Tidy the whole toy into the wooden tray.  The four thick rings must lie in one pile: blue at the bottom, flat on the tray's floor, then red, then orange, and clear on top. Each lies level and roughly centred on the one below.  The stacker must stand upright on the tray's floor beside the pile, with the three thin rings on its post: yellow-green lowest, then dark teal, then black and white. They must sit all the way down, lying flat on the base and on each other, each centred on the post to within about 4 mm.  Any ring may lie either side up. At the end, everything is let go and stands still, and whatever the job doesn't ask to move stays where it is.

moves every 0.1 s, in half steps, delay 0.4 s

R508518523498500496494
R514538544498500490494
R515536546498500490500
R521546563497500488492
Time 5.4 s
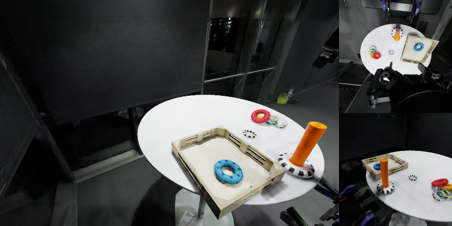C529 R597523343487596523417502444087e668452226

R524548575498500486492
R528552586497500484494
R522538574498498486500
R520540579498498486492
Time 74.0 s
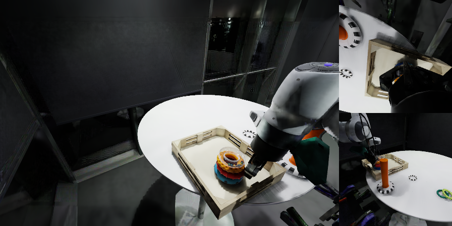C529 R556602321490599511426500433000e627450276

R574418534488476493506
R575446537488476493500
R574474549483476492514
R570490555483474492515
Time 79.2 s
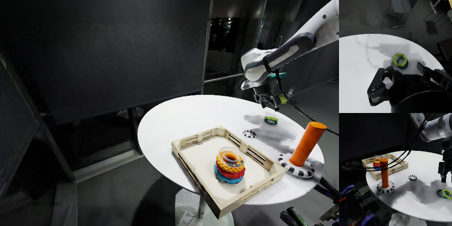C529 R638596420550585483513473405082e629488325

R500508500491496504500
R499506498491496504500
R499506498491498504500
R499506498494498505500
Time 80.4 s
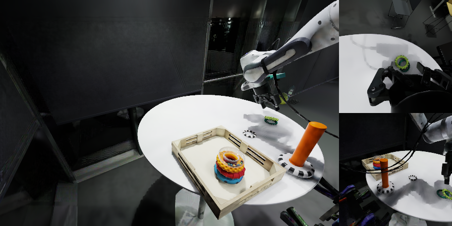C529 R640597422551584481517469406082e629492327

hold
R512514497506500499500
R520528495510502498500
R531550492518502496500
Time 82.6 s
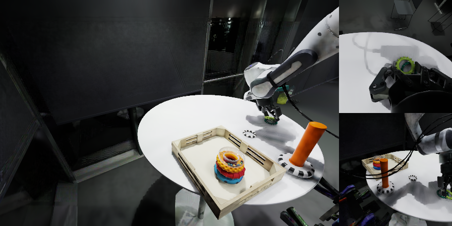C529 R645611419552585491515480403067e629490326

R499504503
R499504503
R499504503
R499504503
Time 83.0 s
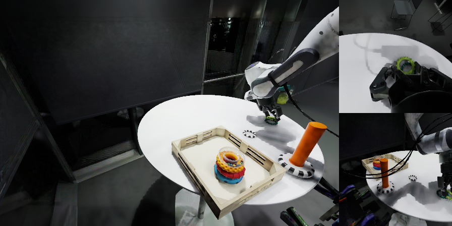C529 R645610419552585491515480403066e629489326

R499488503
R499472503
R493440490501504502490
R491412476501510502490
R480392439502520504490
R471384401503530505490
R460388369503536507490
R466420386499528507490
R465426375500528509490
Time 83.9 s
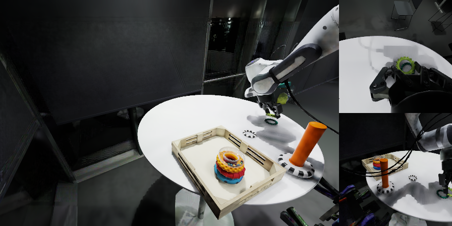C529 R644602420552585492512483402066e630484322

R469440382500528509490
R470442381502528508490
R469440384501528506490
R474452408501522506490
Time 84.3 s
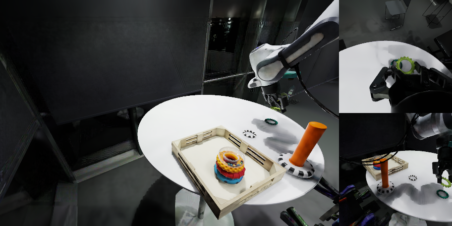C529 R639589407549586488499487401066e631471313

R472452409501520506490
R472452407501522506490
R470448399501524506490
R473454415499520507490
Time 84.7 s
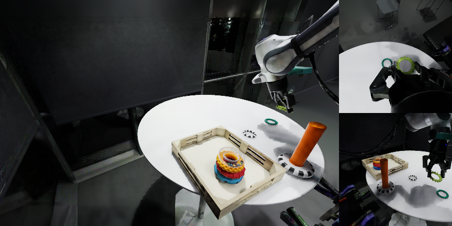C529 R636582394546587485487489401066e632463304

R472450414501520506490
R471448410501522506490
R469446402501524506490
R471454416500520504490
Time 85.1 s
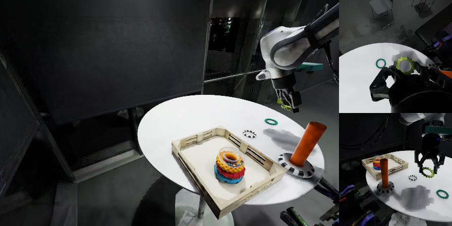C529 R632576384544588483478492403066e635457296

R471452414500520504490
R471452410501522506490
R467448403503524505490
R472456418500518504490
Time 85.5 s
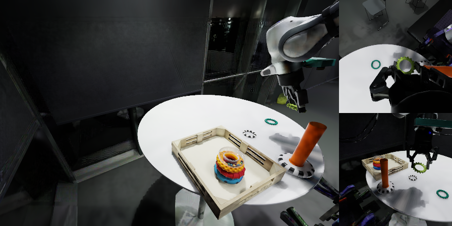C529 R629570374541589481469494405066e638452288

R471456414502518504490
R468456409503522505490
R464456400503524505490
R471462416500520504490
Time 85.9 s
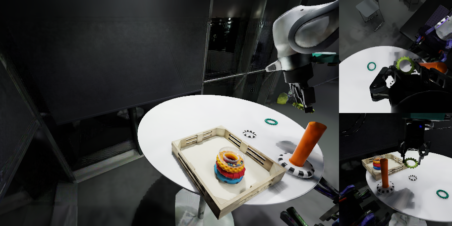C529 R625565364538590480461496408066e641448280

R470468417502518504490
R470478423502518504490
R469484424500518504490
R471486430499516503490
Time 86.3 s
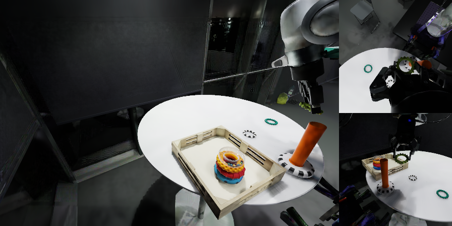C529 R621561353536591479452498412066e645446271

R475484439499514503490
R481484451499512503490
R482486458497510504490
R485488463497508504490
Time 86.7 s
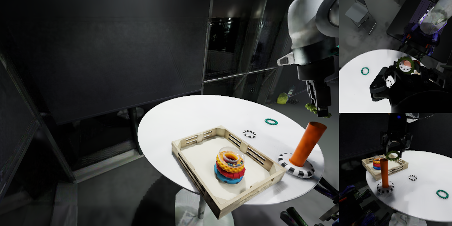C529 R618560346534592478446500416066e648445266

R484490466497508504490
R484490466497508504490
R482490467497508504490
R483490468497506504490
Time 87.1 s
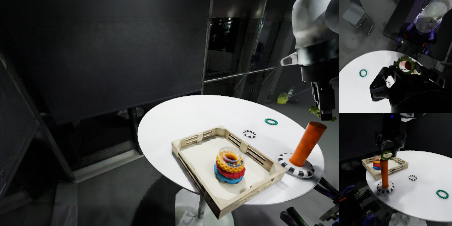C529 R616559340533592478442501418066e650444262

R485490474497504504490
R488488479
R488488484
R489488485
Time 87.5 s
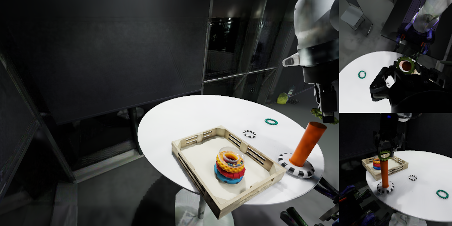C529 R615560337532592478440501420066e650444261

R489488485
R489490485
R492490488
R496492491
